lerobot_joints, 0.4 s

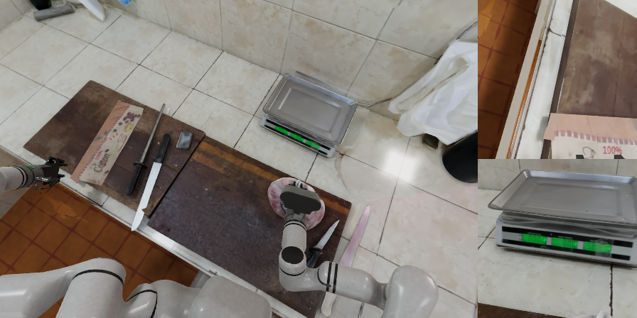R joints 76 93 -157 -105 -163 -80 286, 463 -15 141, 78 16 -60, 20 -98 0, 18. L joints 45 -45 68 85 85 53 -250, 139 685 168, 33 34 -88, 88 21 42, 32. Camera 130 24 927, 38 20 -90, 47 -88 0
{"right_j1.pos": 75.6, "right_j2.pos": 92.5, "right_j3.pos": -156.6, "right_j4.pos": -105.4, "right_j5.pos": -162.7, "right_j6.pos": -80.5, "right_j7.pos": 286.0, "right_grip.pos": 29, "left_j1.pos": 45.4, "left_j2.pos": -45.3, "left_j3.pos": 68.4, "left_j4.pos": 84.9, "left_j5.pos": 85.1, "left_j6.pos": 52.8, "left_j7.pos": -249.9, "left_grip.pos": 52}

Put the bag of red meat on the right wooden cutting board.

{"right_j1.pos": 75.6, "right_j2.pos": 92.3, "right_j3.pos": -156.3, "right_j4.pos": -105.4, "right_j5.pos": -162.3, "right_j6.pos": -80.3, "right_j7.pos": 285.9, "right_grip.pos": 75, "left_j1.pos": 45.4, "left_j2.pos": -45.3, "left_j3.pos": 68.4, "left_j4.pos": 84.9, "left_j5.pos": 85.1, "left_j6.pos": 52.8, "left_j7.pos": -249.9, "left_grip.pos": 51}
